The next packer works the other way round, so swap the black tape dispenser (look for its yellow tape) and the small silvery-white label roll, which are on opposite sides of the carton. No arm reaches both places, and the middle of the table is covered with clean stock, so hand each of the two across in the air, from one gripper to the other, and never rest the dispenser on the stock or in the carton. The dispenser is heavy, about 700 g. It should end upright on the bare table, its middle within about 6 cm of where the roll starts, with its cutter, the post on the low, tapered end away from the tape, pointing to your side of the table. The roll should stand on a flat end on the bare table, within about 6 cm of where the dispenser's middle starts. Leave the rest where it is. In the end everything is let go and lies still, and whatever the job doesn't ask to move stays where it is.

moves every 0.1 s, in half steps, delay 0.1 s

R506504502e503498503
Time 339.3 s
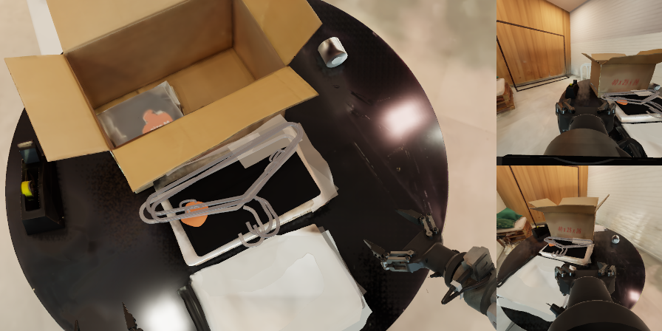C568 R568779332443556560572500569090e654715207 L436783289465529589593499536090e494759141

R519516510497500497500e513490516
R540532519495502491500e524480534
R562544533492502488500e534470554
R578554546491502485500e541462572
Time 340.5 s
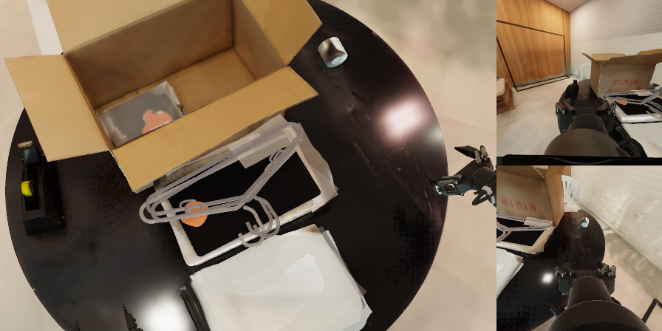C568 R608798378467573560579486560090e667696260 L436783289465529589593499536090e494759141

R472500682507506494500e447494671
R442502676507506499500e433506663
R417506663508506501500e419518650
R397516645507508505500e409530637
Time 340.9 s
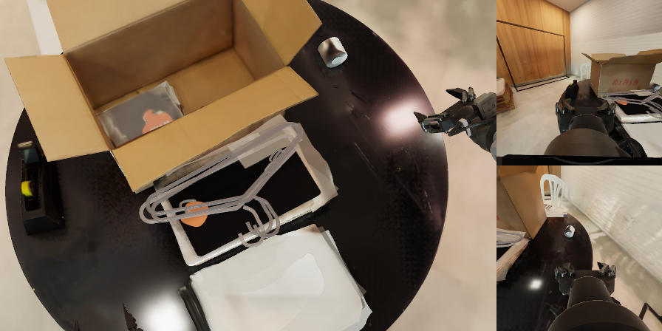C568 R604797413473570566582482553090e657695292 L436783289465529589593499536090e494759141

R381524625505508509500e402538621
R374526607504508510500e400544603
R376534582502508512500e404548583
R385538562499508513500e411548566
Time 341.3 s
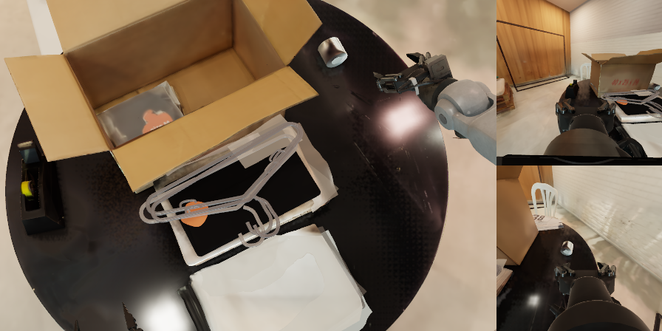C568 R580802440474566571588486545090e637703315 L436783289465529589593499536090e494759141

R398538546499508513500e420544551
R415534531500508511500e432538536
R436528518499504506500e450528524
R461518510498502504500e470518513
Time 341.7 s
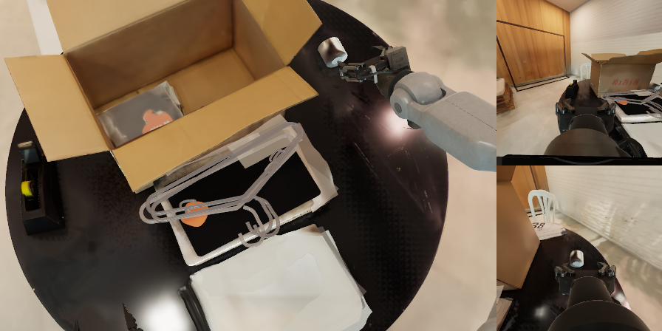C568 R564808447472564571591493541090e625710323 L436783289465529589593499536090e494759141

R485508504e487508505
hold
hold
R504502500
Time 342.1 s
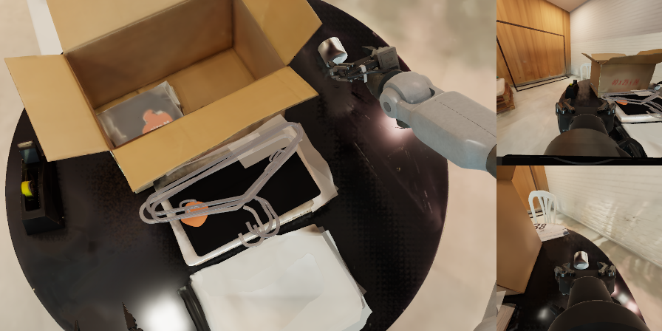C568 R562809447472564571591494541090e620712325 L436783289465529589593499536090e494759141

hold
R493508506493500497500
R483514510487502495500
R470518524491500496500
R470528529494498499500
R480534526
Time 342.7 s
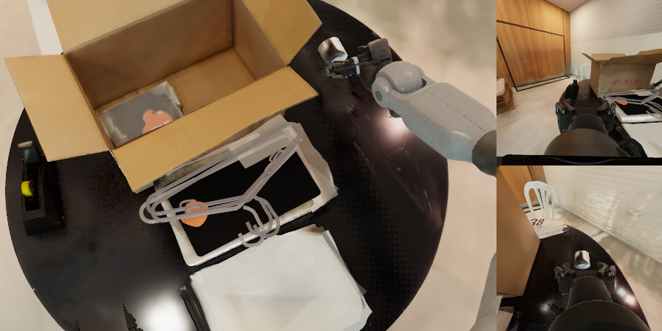C568 R559812450474570567591495540090e615713328 L436783289465529589593499536090e494759141

R490524513
R492520508
R493520510
R493520510
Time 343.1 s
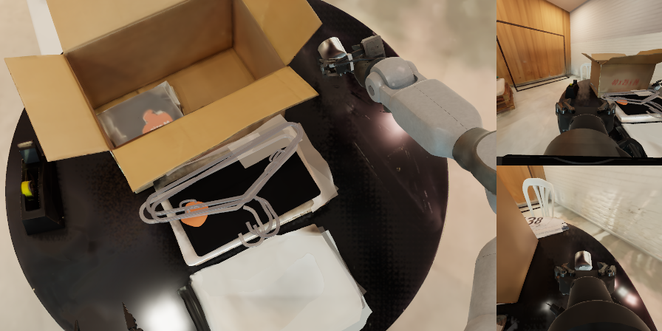C568 R558817454474571566591495540090e607717330 L436783289465529589593499536090e494759141

R492518508
R494514508
R495512507
R495512507
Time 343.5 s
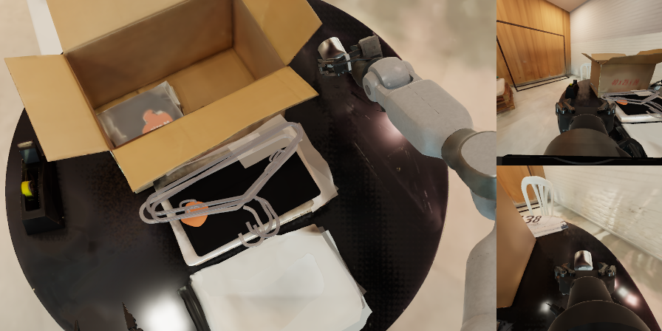C568 R557820455474571566591495540090e603719330 L436783289465529589593499536090e494759141

R495512507
R496510505
R496506500
R496502498
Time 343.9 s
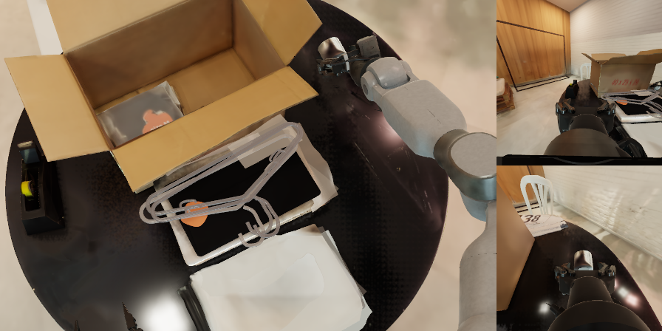C568 R556822456475571566591495540090e600721330 L436783289465529589593499536090e494759141

hold
hold
R500500500500500500460
R500500500500500500460
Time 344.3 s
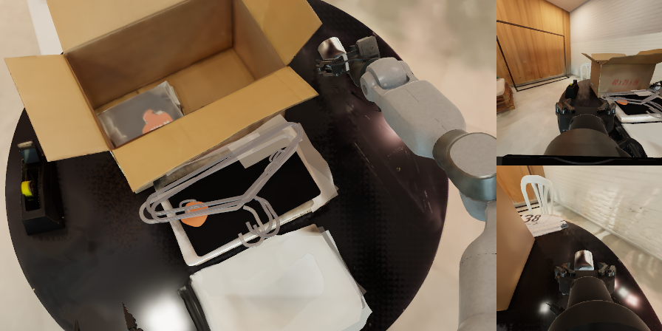C568 R556822456474571566591495541085e600721330 L436783289465529589593499536090e494759141

R500500500500500500460
R500500500500500500460
R500500500500500500460
R500500500500500500460
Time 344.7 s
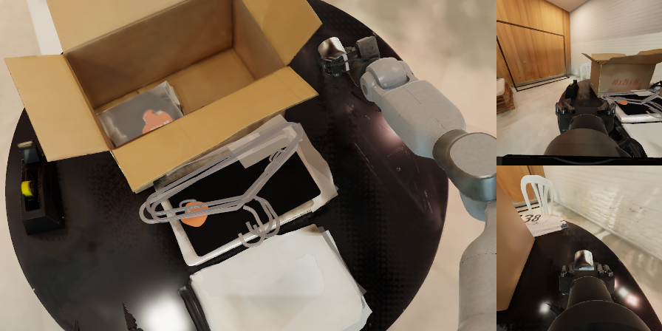C568 R556822456474571566591495541057e601721330 L436783289465529589593499536090e494759141

R500500500500500500460
R505474487
R511450474
R516436463503494503490
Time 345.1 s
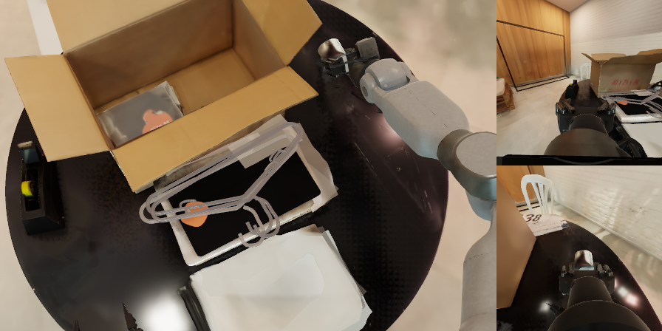C568 R556820454475571566591495541057e604719330 L436783289465529589593499536090e494759141

R518440453504490506490 Le472492490
R521448446504490506490 Le468492488
R517464466503496503490 L504502500
R512468462504492506490
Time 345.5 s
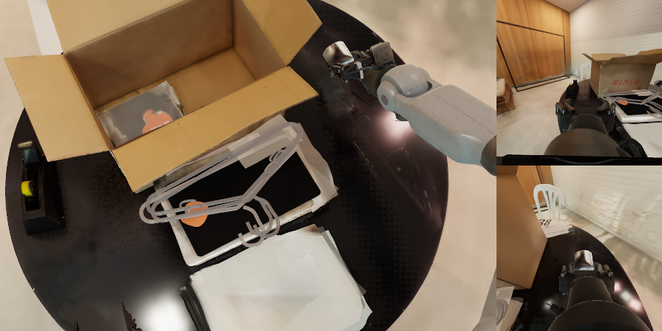C568 R558810445469569566589497546057e621710325 L436783289465529589593499536090e491758140

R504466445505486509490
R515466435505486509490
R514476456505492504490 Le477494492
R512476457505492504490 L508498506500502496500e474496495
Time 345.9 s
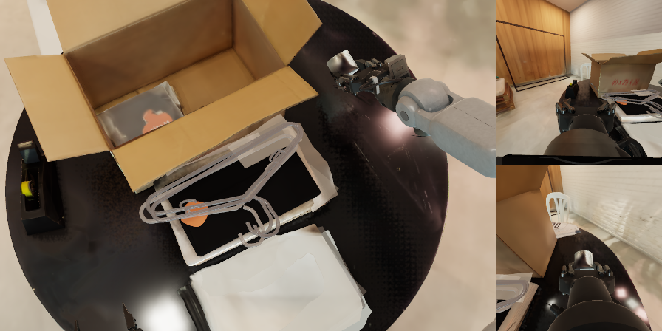C568 R559804434459564565584499554057e633706318 L436783289465529589593499537090e490758139

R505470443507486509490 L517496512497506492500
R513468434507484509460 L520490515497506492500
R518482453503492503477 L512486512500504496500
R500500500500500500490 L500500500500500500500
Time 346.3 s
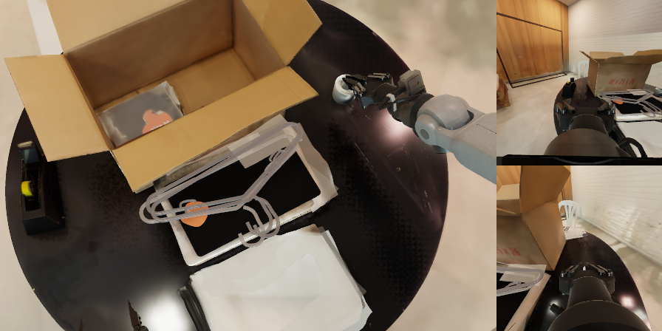C568 R560798423450559563579501561000e641703312 L439782291470533590594494533090e487758140

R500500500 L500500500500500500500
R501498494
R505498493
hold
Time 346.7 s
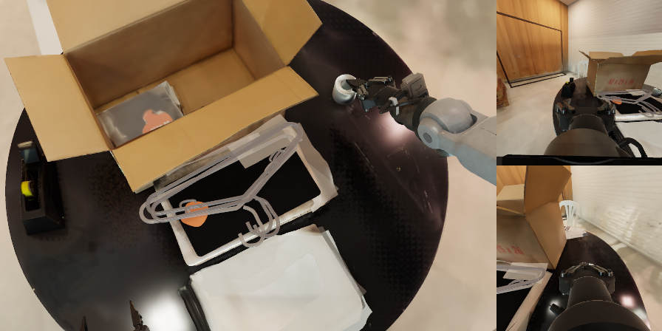C568 R560798423451559564580501560000e642702311 L439783291470533589594495534090e487758140

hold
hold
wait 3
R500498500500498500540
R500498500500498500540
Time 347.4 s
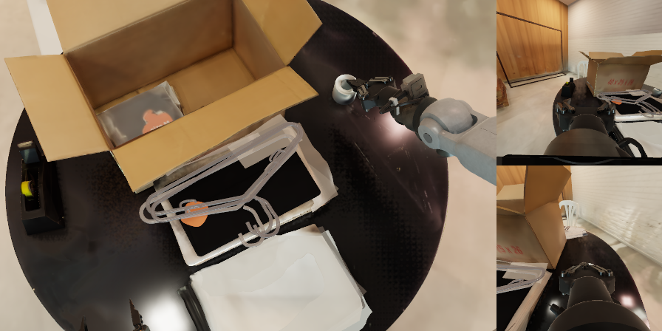C568 R560798423450559563579501561007e642702311 L439782291470533590594494533090e486758140

R501500503500500500540
R501500503500500500540
R501500503500500500540
R499500502500500500537
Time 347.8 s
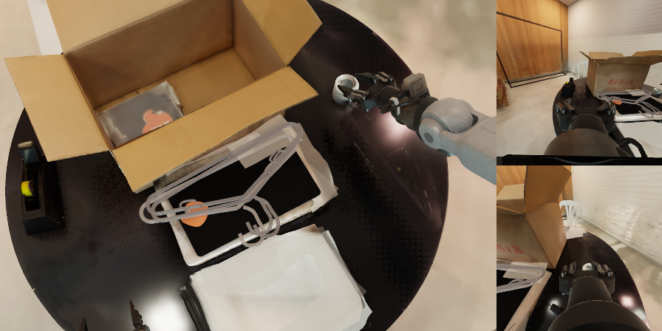C568 R560798423451559563579501561067e642702311 L439782291470533590594494533090e486758140

R498500499500500500521
R498500499500500500509
hold
hold
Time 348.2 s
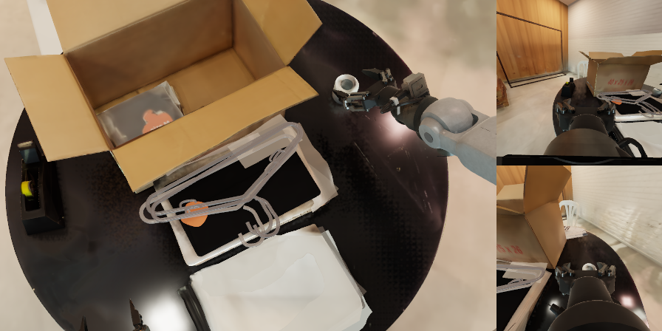C568 R560798423451559563579501561088e642703312 L439782291470533590594494533090e486758140

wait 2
R510520502493504495500
R521542507487510490500
R519556517488512488500
R512560518489508491500
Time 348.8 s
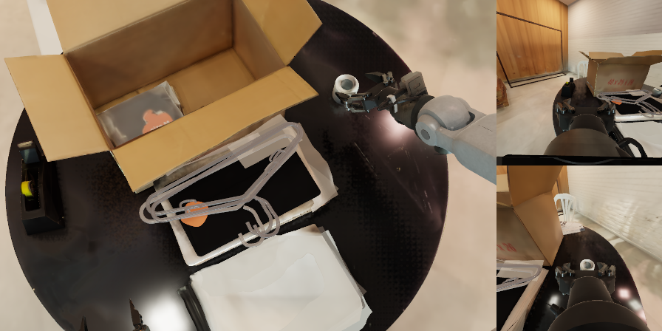C568 R563805425458566562583501556088e639704314 L439782291470533590594494533090e486758140

R507560514491506492500
R507538509494504493500
R499530508
R496528514
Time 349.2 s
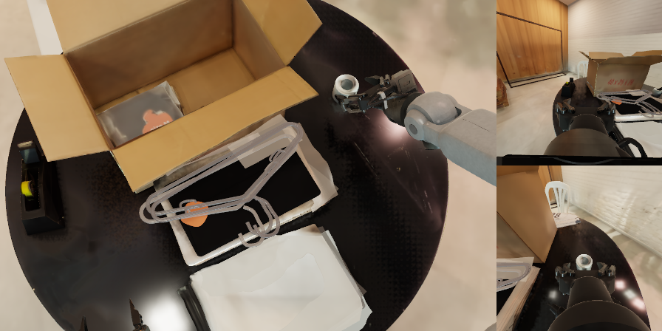C568 R564812427462570560584500554088e634706317 L439782291470533590594494533090e486758140

R493530510
R494526508
R497520507
R498518506
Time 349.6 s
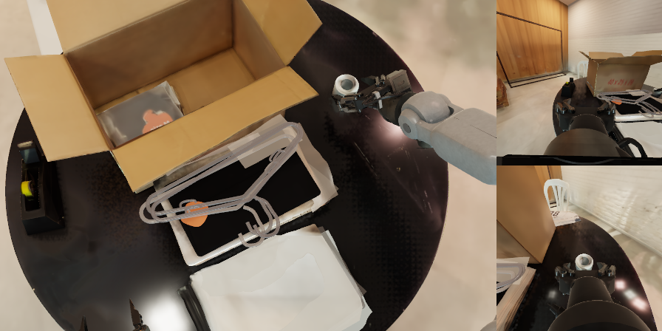C568 R563817429462571560584500554088e631709320 L439782291470533590594494533090e486758140

R498516506
R498516504
R500514504
R500514504
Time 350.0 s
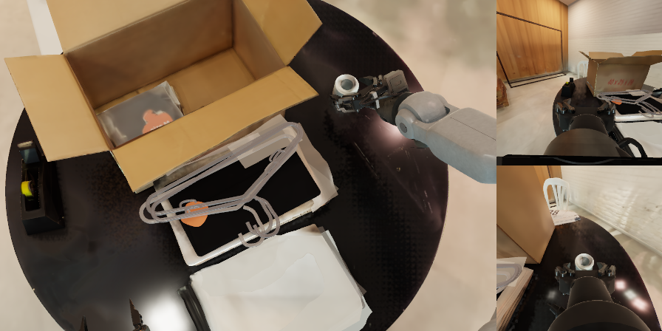C568 R562819430462571560584500554088e629710321 L439782291470533590594494533090e486758140

R501508503
R501506498
R503504499
R503504499
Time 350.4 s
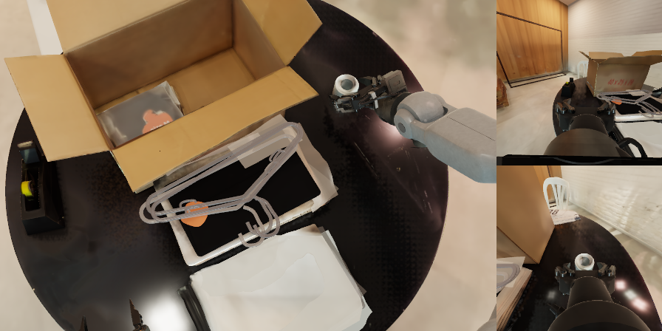C568 R561820431462571560584500554088e628711321 L439782291470533590594494533090e486758140

hold
hold
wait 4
R500500500500500500460
R500500500500500500460
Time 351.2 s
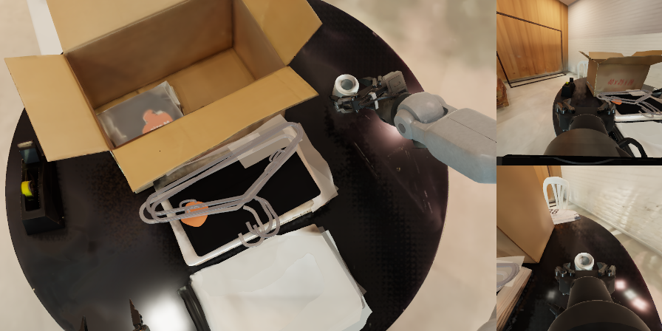C568 R562821431462571560584500554079e628711321 L439782291470533590594494533090e486758140

R500500500500500500460
R500500500500500500460
R500500500500500500460
R500500500500500500460
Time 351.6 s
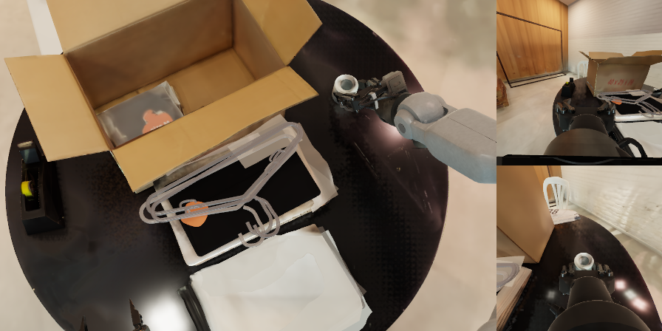C568 R562821431462571560584500554057e628711321 L439782291470533590594494533090e486758140

R500500500500500500460
R505474487
R513448475499500502490
R514432467493500510490
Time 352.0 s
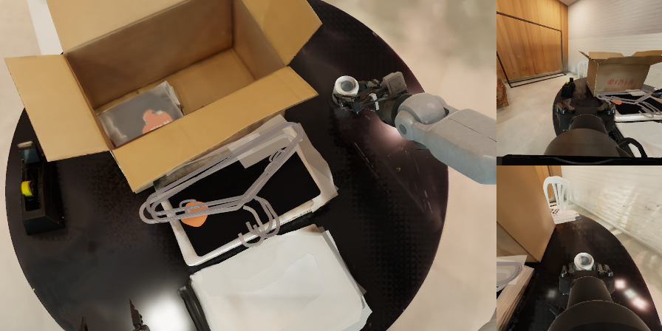C568 R562817427462571559584500554057e631709319 L439782291470533590594494533090e486758140

R513432460490500518490
R509438463491500520490
R508446456487498525490
R507448449483498530490
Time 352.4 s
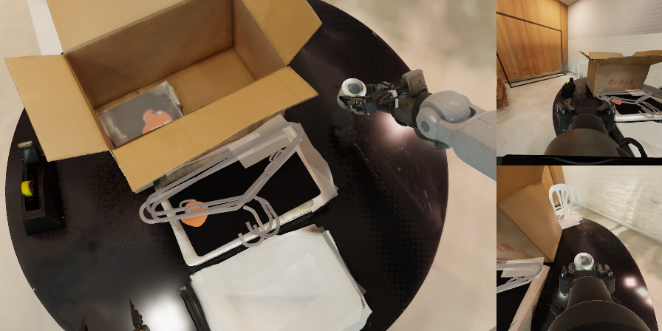C568 R563806418450570552582518555057e640703313 L439782291470533590594494533090e486758140

R511466470488500517490 Le486496496
R509466469488500519490 L511494505503506497500e483494493
R497456451483498530490 L526488511509512495500
R506468470490500518490 L513494505506506496500
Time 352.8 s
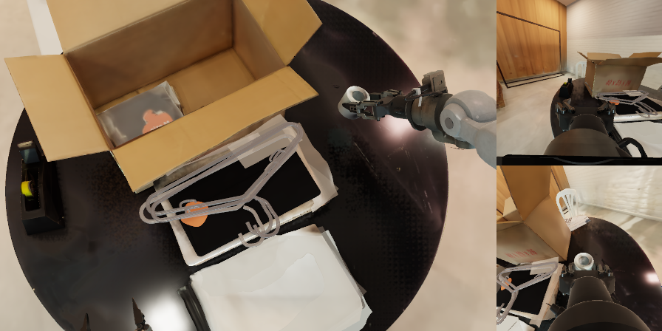C568 R562799409437565543576538552057e646700307 L442780293475530592595491529090e484758139

R510470467488500517490 L521496507508510492500
R498458449484498528490 L535486515515518489500
R507470468490500519490 L520494509509512493500
R509474465488498519490 L521496507508510492500
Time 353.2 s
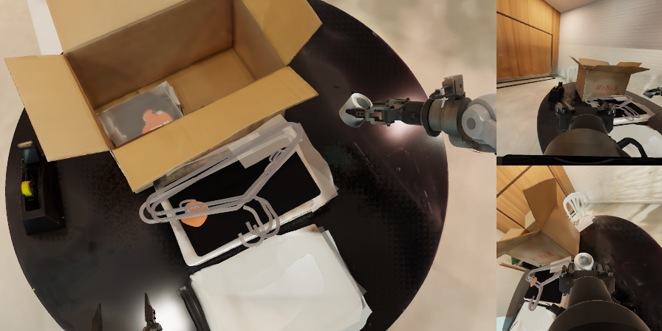C568 R563794402429560538570552549057e650699303 L447778295484524596597485520090e483757139

R496462448482496527490 L535484515513516490500
R505476467488500517490 L523492512509512493500
R500478465488500517490 L524494510509512493500
R484464445483498525490 L535486515515518491500
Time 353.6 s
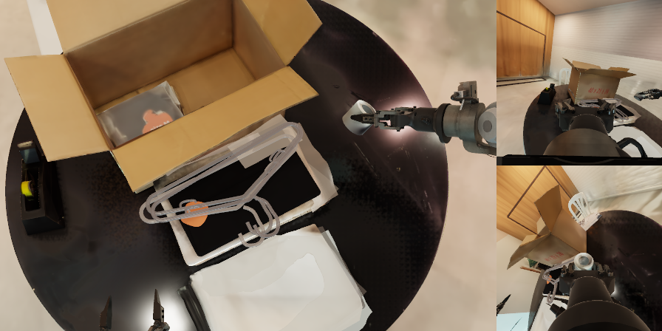C568 R562787393419551530559568544057e653697299 L454774298496516599597477508090e480758139

R492474457488498519490 L526492511509512493500
R489476460488498519490 L523496512508510492500
R476468449483498523490 L535486515513516490500
R478476454487498521490 L525490513512514492500
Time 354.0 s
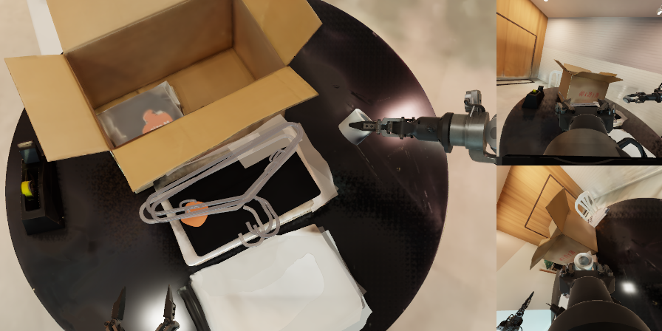C568 R559781385412541525548579538057e654696297 L460772300506509599596472496090e478759141

R475476452488498519490 L523494512510512491500
R467472449484498522490 L529492513510514491500
R466470448484496522490 L529492514510514491500
R463476449487496521490 L525492513510512491500
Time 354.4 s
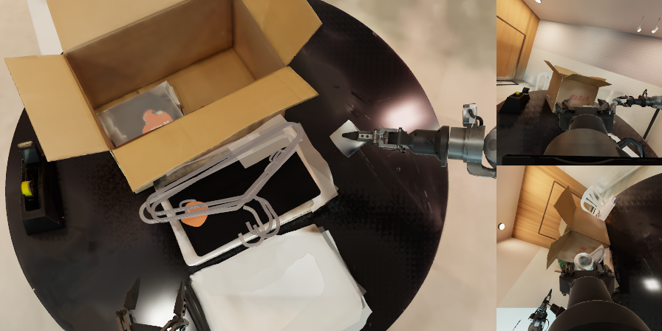C568 R552775374406528519533590529057e655695295 L468768303518498598593467482090e476761145

R457474447487498521490 L527490514510514491500
R453474443485498520490 L529490514510514491500
R470482463490498513490 L514496508506508496500
R468482467493498512490 L514498508507508494500
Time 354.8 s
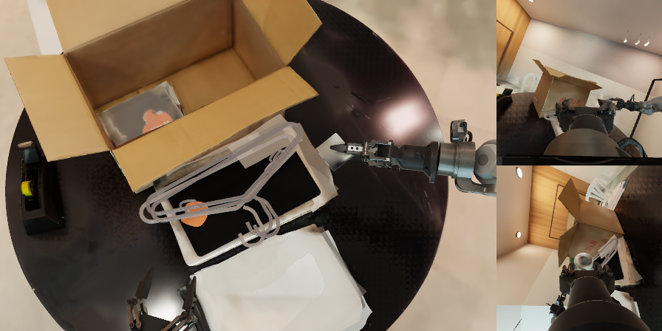C568 R545771366403518517522595522057e655695295 L473766305526491596589464472090e474764148

R456478461490498518490 L523490512509510493500
R444474448487496521490 L526490515510512491500
R460484461490496513490 L518494510507508494500
R459482463493496512490 L516498509507508494500
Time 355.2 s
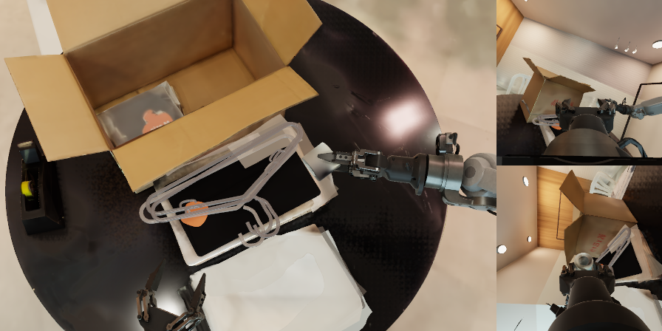C568 R536766358401508514510598515057e654696297 L478763308533483593585462462090e472767153

R450478459491498516490 L526492511510512491500
R441476449488496519490 L526490515510512491500
R458484460490496513490 L517496512507508494500
R459484463493498512490 L518494510507508494500
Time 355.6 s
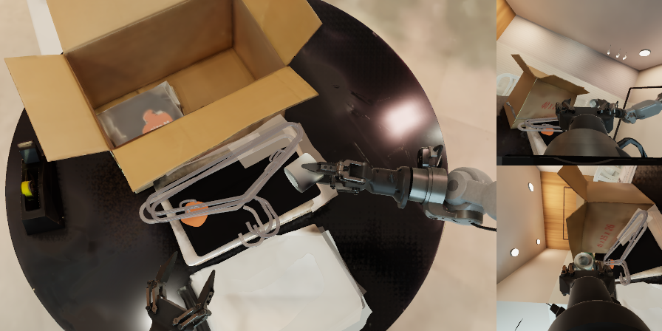C568 R527762351401498513499600508057e652698299 L483761310540474588579462453090e472769158

R450478459491498516490 L523492512508512492500
R440476446488496519490 L526488515510514491500
R457484462491496511490 L515494511507508494500
R458484460491496511490 L520494519506506496500
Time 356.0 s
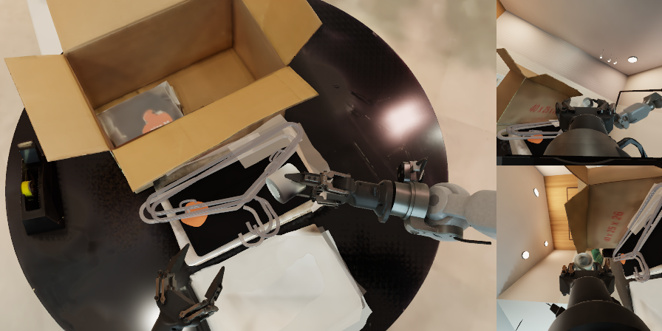C568 R518759343401489512490599502057e650701303 L488758312546467583573461444090e471772164

R450478459489498515490 L528486527507508494500
R440476448488496519490 L534480532508510492500
R458484460492496514490 L521490522504506495500
R458484460492496514490 L518492525
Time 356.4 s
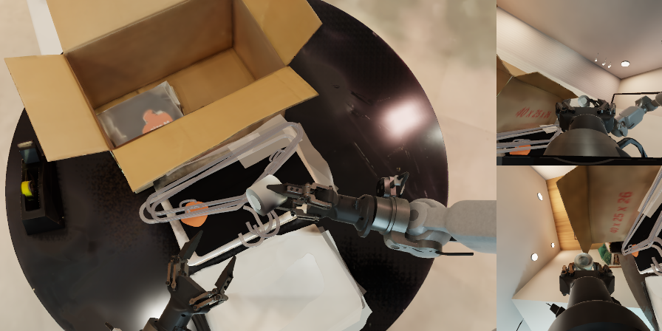C568 R510755337403481513480598497057e646704306 L493755316549462578569462438090e472775171

R454480461489498515490 L517490531
R450478455489496515490 L520484530501502498500
R459482463493496512490 L516488524e483504523
R473488476494498508490 L508496517e479500513
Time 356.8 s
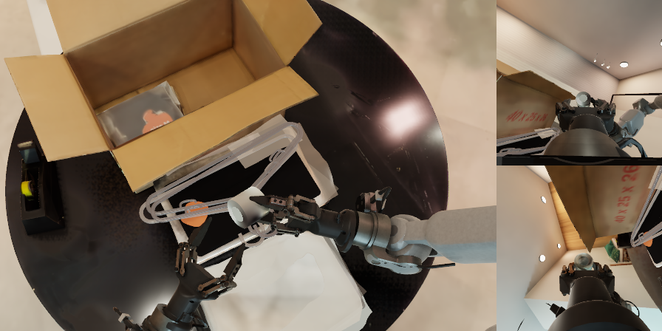C568 R501752330405472513471595490057e641709311 L497751322549461577568462437090e472776176

R488492488 L509498515
R495494496 L509496519
R498494499 L511494520
R498494499 L508496517
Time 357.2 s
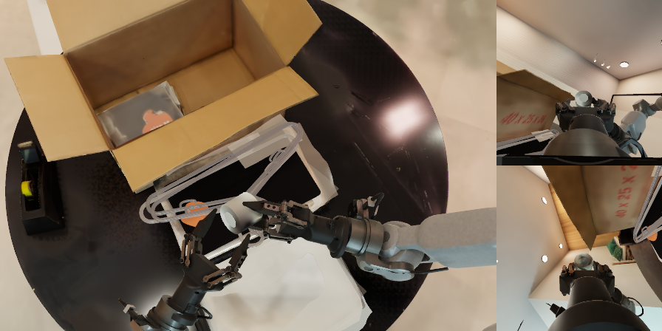C568 R500751329405471513470595488057e640711312 L499750325550461577568462437090e470777179

R500496500 L507498514e481498509
L505498513e477496508
L506500511
L504500510
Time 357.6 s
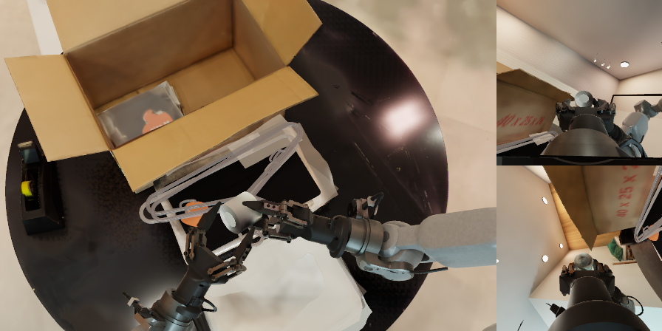C568 R500751329405471513469594488057e640711312 L501749327550461577568462437090e468777181

Re508506492 L504500510
Re508506492 L501502507
L498504504e488498502
L499504502e489498500
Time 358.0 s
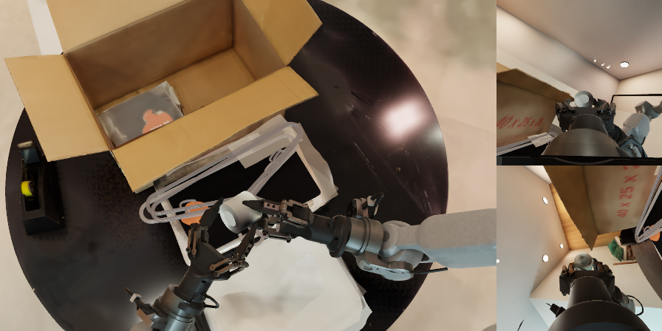C568 R500751329405470513469594488057e640711311 L502748329550460577568462437090e468777182

L497504501
L497504501
L497502501
hold
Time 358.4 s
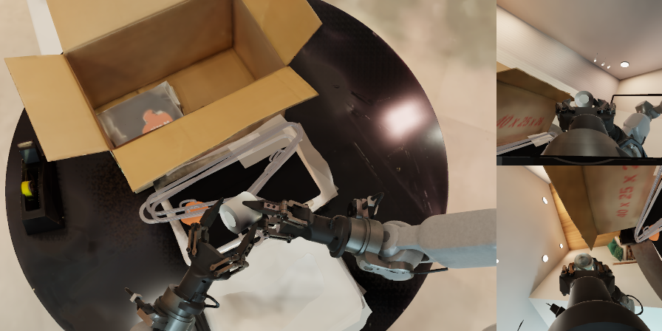C568 R500751329405471513469594488057e640711311 L502748329550461577568462437090e467777182

hold
hold
hold
L500502500500500500460
L500500500500500500460
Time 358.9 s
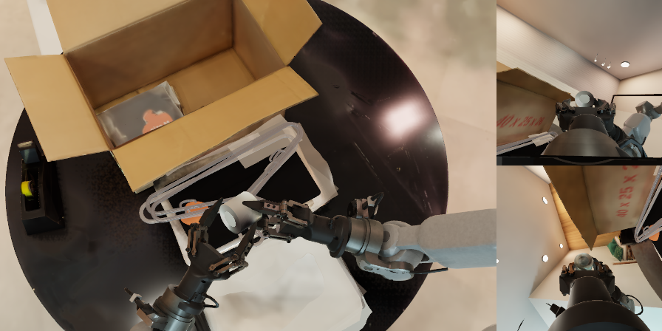C568 R500751329405471513469594488057e640712311 L502749329549461578568461437084e467777182

L500500500500500500460
L500500500500500500460
L500500500500500500460
L500500500500500500460
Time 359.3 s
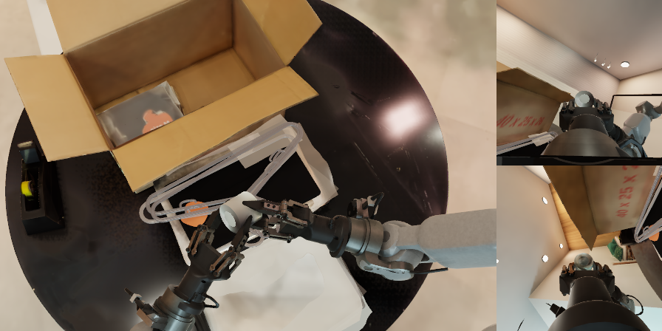C568 R500751329405471513469594488057e640712311 L502749329550461577568461437058e467777182

L500500500500500500460
hold
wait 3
R500500500500498500533
R500500500500498500533
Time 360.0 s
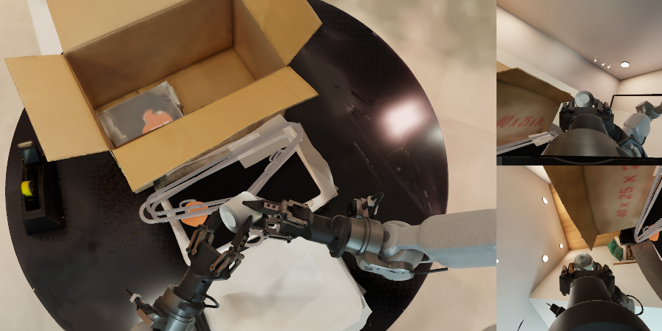C568 R500751328405471513469594488060e640712311 L502749329550461578568461437058e467777182

R500500500500500500528
R499500502500502500511
hold
hold
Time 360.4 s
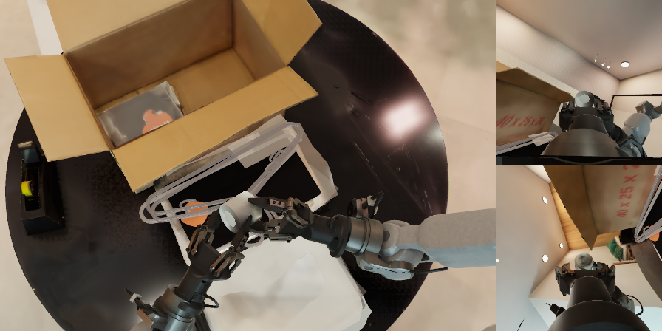C568 R500751329405471513469594489088e641711311 L502749329550461578568461437058e467777182

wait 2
R528508495
R556518491
R572530494503500497500
R575532497506498496500
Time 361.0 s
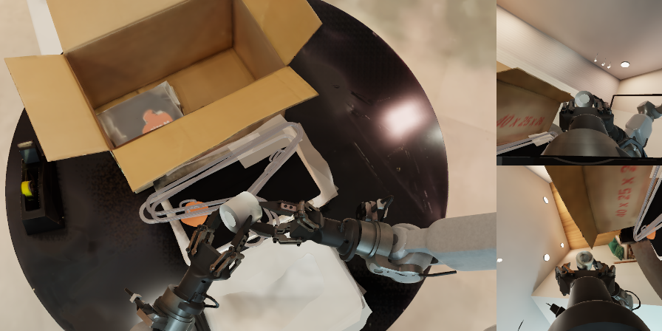C568 R506752327406469512468594488088e643710309 L502749329550461578568461437058e467777182

R574532499507498494500
R556526502504500495500 Le485496500
R551526507517496492500 L483512478495496502490e479488467
R556528506529488488500 L469524456489492506490
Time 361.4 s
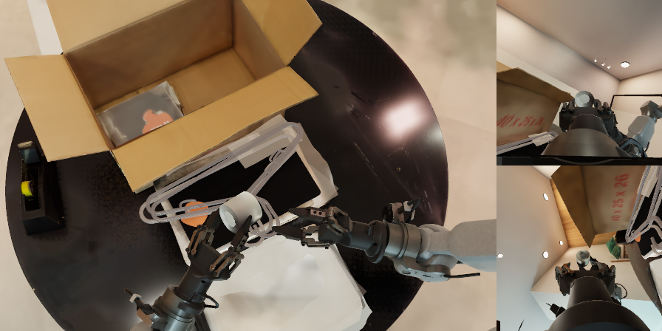C568 R519756326405471508470595493088e647707305 L501749328549461578568461438058e465776180

R544522519528490490500 L457528449483490508490
R521512522525494493500 L451522451483488510490
R506506516522492494500 L449520452483486510490
R503502512514496497500 L471510470490492504490
